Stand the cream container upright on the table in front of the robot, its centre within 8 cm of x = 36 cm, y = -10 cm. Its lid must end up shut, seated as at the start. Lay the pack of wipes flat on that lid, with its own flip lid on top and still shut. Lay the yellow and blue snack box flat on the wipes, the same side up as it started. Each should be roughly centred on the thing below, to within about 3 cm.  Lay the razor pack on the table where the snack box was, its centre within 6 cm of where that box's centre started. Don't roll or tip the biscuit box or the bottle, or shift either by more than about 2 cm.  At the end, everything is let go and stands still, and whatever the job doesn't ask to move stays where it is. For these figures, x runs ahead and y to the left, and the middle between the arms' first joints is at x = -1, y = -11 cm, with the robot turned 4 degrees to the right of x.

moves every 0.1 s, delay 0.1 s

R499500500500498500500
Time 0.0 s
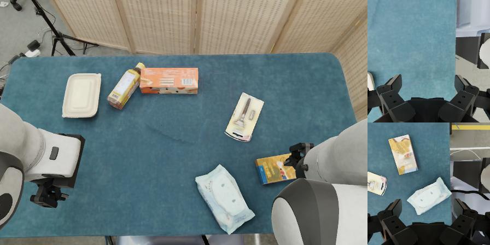C569 R561640265500600499493499400085e552552148 L435640271498600497493497400085e428552156

R498500501500497501500
R492501501500489503500
R488502501500482504500
R481515499499476506500
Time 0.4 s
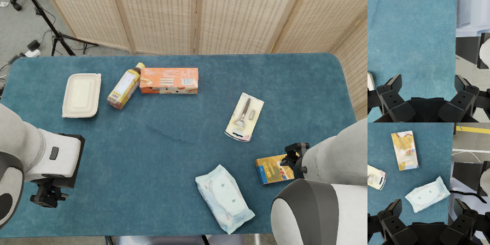C569 R558640265497600499509499400085e555552149 L435640271498600497493497400085e428552156

R478528496499473506500
R475544492498472507500
R475550488498472506500
R476553483497473506500
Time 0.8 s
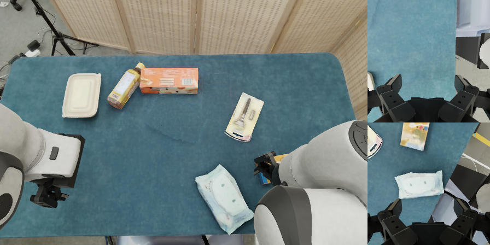C569 R549653262491599494545499411085e560550153 L435640271498600497493497400085e428552156

R476552480497473506500
R477551475496472506500
R478551472496472505500
R482551469496473504500
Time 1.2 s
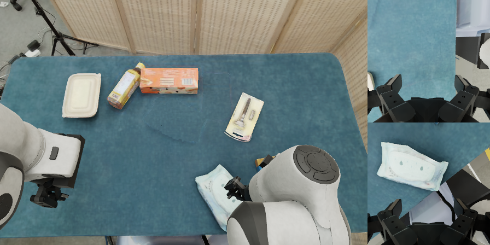C569 R539674252488598484578499437085e563547164 L435640271498600497493497400085e428552156

R484550468496474504500
R489541473496479503500
R492532479497483502500
R496517489498490501500
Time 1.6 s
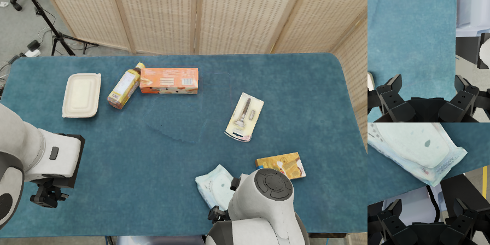C569 R534693239492596474595500469085e561545179 L435640271498600497493497400085e428552156

R498508494499496501500
hold
hold
hold
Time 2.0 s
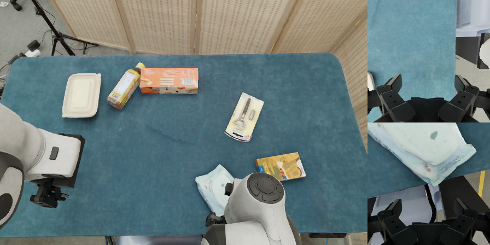C569 R533696237493596472597500475085e559545185 L435640271498600497493497400085e428552156

hold
R500506500 L498500505500502500500
R501511500 L496500510500503500500
R502526499 L486500532500510501500
R503536499500501500500 L478500551500516501500
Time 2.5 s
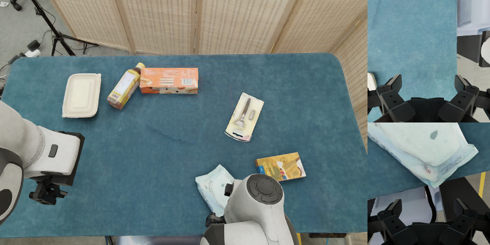C569 R533701236492596472597501475085e555545191 L433640275498600497486497401085e428550164

R502535499 L473503570500520501491
R500527502 L473505576501523501491
R498511505 L475516577501524501489
R500505507 L476527575501524501495
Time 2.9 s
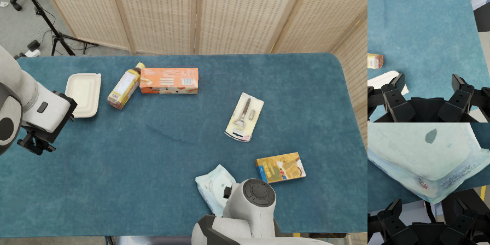C569 R534713236492596472597500474085e546548206 L422643305496600500454498411076e428546192

R502500511 L478538575501524501490
R503500514 L481538575502524501495
R503501516 L483537573502524500491
R502501517499498500500 L484537572501524500495
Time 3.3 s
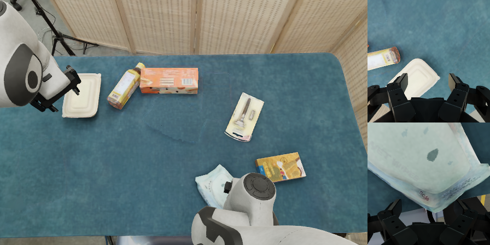C569 R535713241492596472597501474085e545549209 L414660335494600504425498433066e429553223

R501500524500496500500 L486538570501524500490
R502500530500496500500 L488537569502524500495
R502500534499496500500 L490537566502524499491
R502500534499495500500 L489537565501524499495
